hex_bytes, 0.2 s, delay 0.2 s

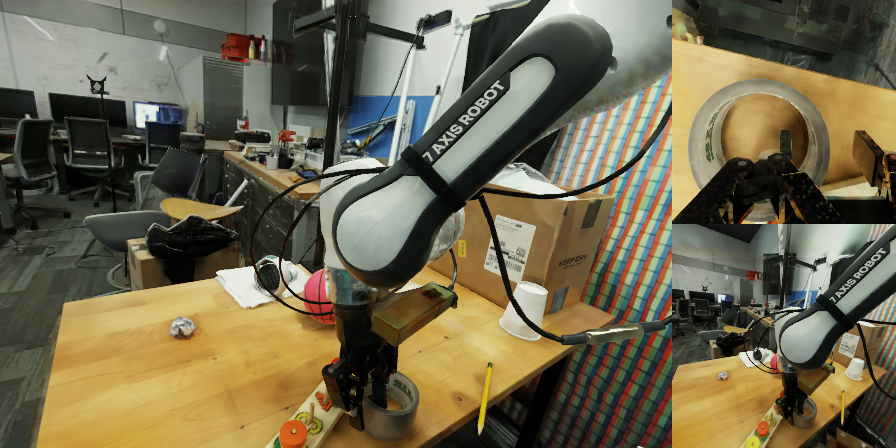R 86 381 360, 19 96 -20, -69 -1 -72, 45. Camera 418, 3 30 95, 99 -10 0

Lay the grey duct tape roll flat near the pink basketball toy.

800800800800800800745
